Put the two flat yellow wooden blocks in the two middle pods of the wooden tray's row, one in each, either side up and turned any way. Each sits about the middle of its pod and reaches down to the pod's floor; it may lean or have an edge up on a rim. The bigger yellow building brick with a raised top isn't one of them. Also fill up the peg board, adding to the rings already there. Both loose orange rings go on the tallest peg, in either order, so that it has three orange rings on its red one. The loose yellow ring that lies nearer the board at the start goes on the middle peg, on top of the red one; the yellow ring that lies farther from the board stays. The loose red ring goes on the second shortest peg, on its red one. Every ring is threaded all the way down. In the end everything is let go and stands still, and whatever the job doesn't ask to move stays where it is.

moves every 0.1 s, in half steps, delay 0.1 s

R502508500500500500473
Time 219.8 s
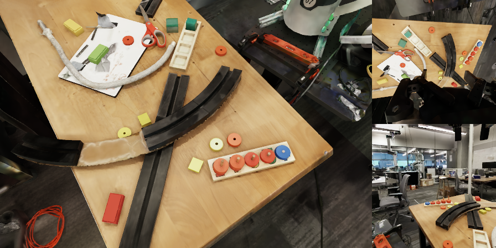C564 R513567388495596473554480418082e629497451

R504516499502500500473
R508536501504502499475
R510552500506502499484
R514574502508504501494
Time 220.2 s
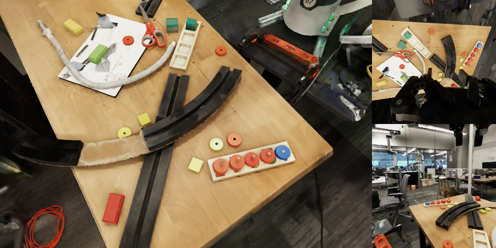C564 R514570388497596474554480418058e629497451

R515588504510504500500
R513578506511504502500
R513580508512506502500
R514582510512506502500
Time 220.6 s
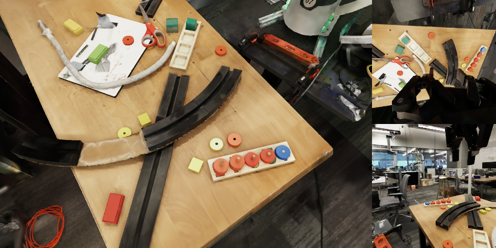C564 R517581387498597476554481418055e628496450

R516590510514506502500
R510566511512506502500
R510568511513506504500
R510572511513506504500
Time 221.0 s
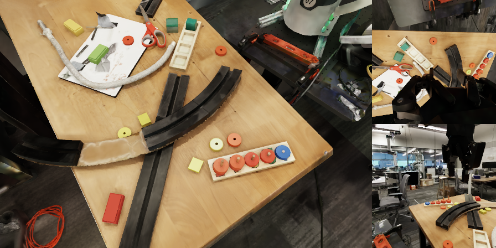C564 R520593387499598481553484416055e626495448

R514586510513506504500
R510568511511506502500
R510572511512506502500
R508576511512506502500
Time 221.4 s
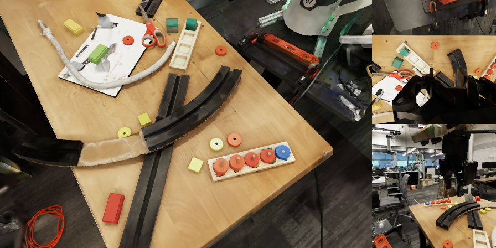C564 R523604387499599485551487415055e624493445

R510586511514506502500
R506568509512504502500
R506572509512504502500
R504576510512504502500
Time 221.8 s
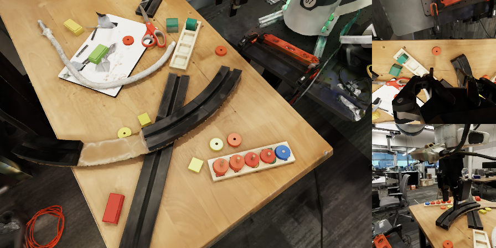C564 R525615388500599489550491414055e618491440

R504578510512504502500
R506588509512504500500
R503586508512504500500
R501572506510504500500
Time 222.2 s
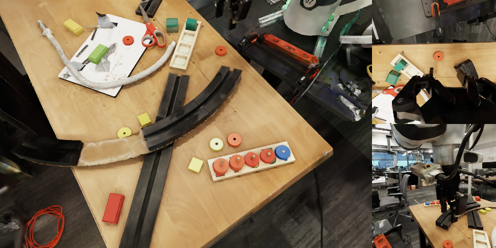C564 R527626388500600494549494413055e610488434

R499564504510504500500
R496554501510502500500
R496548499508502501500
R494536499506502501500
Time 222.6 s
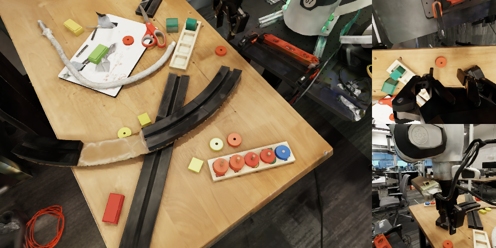C564 R528636389501600498548497412055e600487427

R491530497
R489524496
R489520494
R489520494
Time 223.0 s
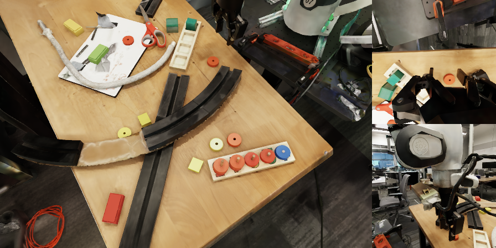C564 R529640390501600499548499412055e594487423

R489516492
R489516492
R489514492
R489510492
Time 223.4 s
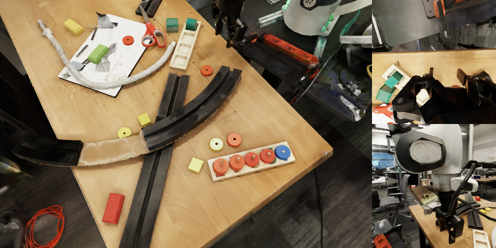C564 R529643390501600500548500412055e591487421

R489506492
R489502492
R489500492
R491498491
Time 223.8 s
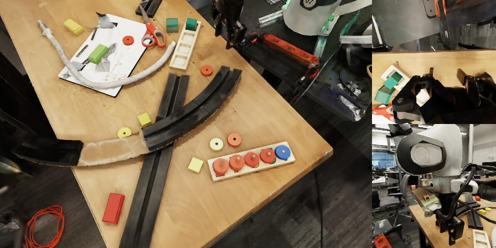C564 R528644390501600500548500412055e589488419

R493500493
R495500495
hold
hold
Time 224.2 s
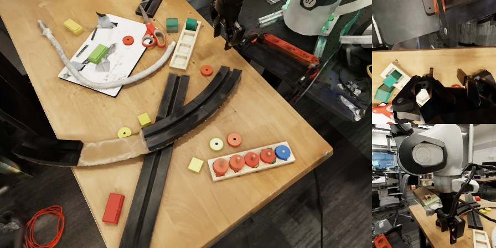C564 R527644389500600500547500412055e589488419

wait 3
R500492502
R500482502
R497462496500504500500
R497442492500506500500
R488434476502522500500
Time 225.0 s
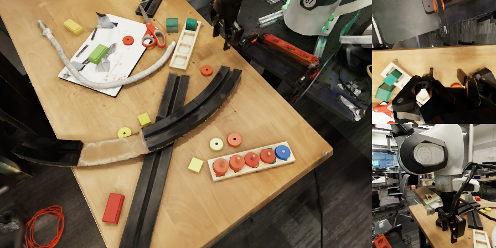C564 R526643388500600500546500411055e590488419

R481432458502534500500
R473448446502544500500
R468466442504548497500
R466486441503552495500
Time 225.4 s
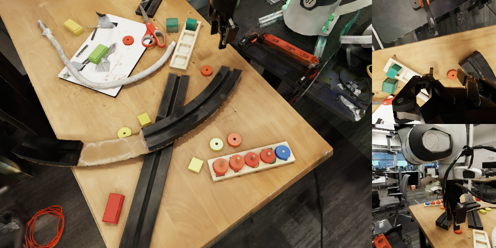C564 R522635381498600498529499404055e594487421

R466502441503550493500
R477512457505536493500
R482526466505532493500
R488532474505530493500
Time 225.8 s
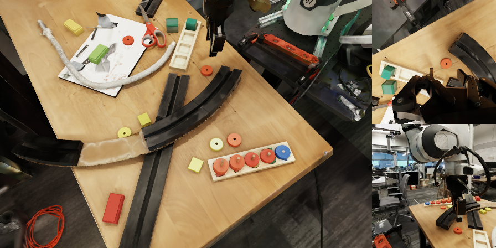C564 R517634373498600498506498400055e590488416

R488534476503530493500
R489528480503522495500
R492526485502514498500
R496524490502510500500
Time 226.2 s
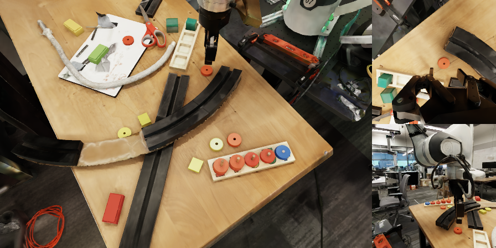C564 R515638370500600500492500400055e584489412

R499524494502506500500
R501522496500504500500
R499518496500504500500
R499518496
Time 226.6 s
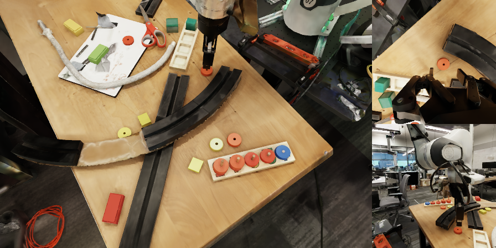C564 R515642369500600500489500401055e581490409

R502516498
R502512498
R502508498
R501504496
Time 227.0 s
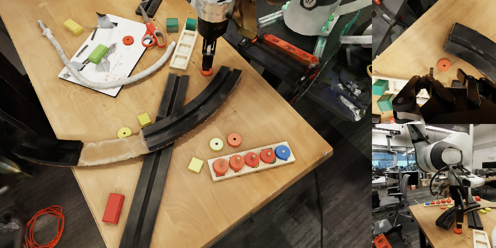C564 R515644369500600500488500401055e579491408

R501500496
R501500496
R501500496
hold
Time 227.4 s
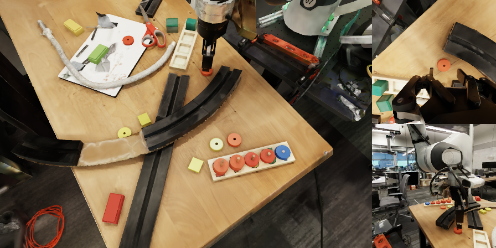C564 R514644369500600500488500401055e579491407

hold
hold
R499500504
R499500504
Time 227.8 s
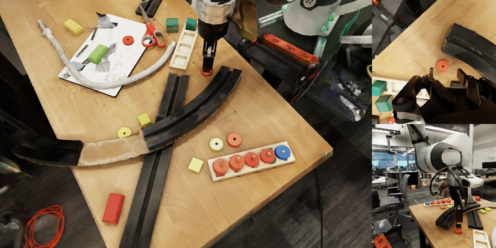C564 R515644368500600500488500401055e579491407

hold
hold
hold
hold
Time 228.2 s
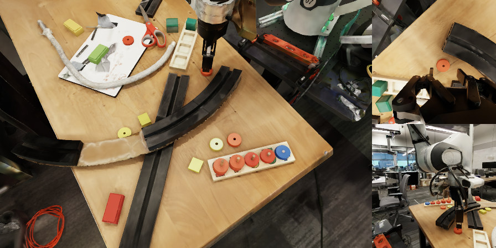C564 R515644369500600500487500401055e578491407

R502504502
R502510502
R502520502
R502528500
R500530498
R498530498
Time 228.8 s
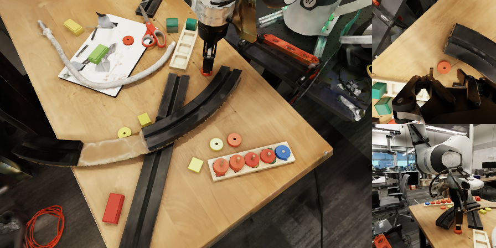C564 R515646369501600500487500401055e577492406

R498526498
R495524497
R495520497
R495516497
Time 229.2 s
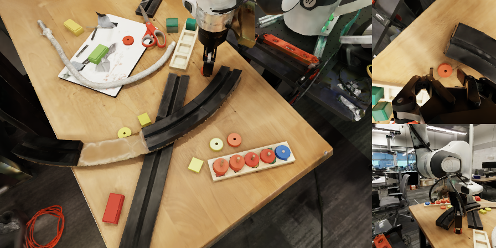C564 R516650369501600500487501401055e574493404

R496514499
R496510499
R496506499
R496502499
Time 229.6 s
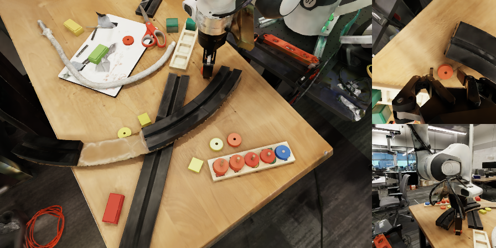C564 R516652369501600501487501401055e572494402

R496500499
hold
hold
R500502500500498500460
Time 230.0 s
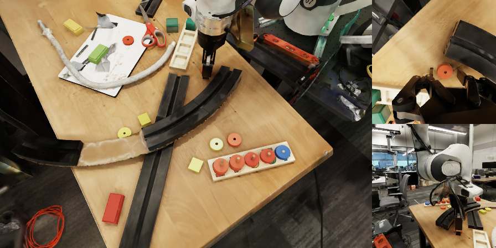C564 R515652369500600500487500401055e572495402

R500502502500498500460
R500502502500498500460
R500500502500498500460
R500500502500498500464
